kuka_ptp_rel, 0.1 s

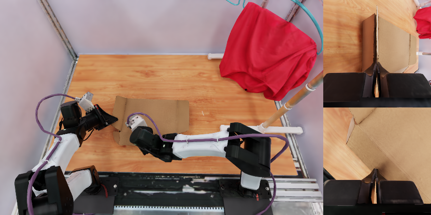R joints 74 106 63 -3 22 20, 175 118 59, 53 52 -67, 70 -71 0, 0. L joints 13 62 24 -3 41 -23, 270 241 97, 70 -51 -51, -1 -71 70, 2. Camera -117 12 855, 51 2 -86, 2 -100 -2

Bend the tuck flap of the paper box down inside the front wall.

R: PTP_REL {A1 -0.21, A2 0.53, A3 -0.52, A4 1.44, A5 0.17, A6 -0.05}
L: GRIP(0.0)
